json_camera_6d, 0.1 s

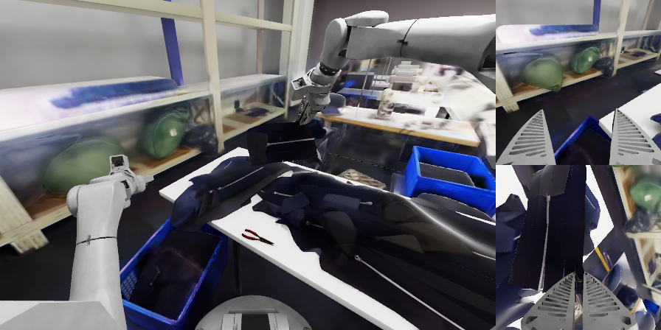R 210 -173 785, -8 42 90, -25 -88 39, 11. L -448 62 789, -36 -1 93, 92 -19 35, 119. Base. Camera 582, 0 -87 -50
{"right": {"position": [0.210, -0.173, 0.785], "rotation": [-0.964, 0.200, -0.176, -0.255, -0.884, 0.392], "gripper": 0.011}, "left": {"position": [-0.448, 0.062, 0.789], "rotation": [-0.172, -0.982, -0.077, 0.917, -0.188, 0.353], "gripper": 0.119}, "base": [0.000, 0.000, 0.000]}

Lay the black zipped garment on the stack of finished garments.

{"right": {"position": [0.210, -0.173, 0.785], "rotation": [-0.964, 0.199, -0.176, -0.254, -0.884, 0.394], "gripper": 0.000}, "left": {"position": [-0.448, 0.061, 0.788], "rotation": [-0.172, -0.982, -0.077, 0.917, -0.188, 0.351], "gripper": 0.119}, "base": [0.009, 0.003, 0.020]}
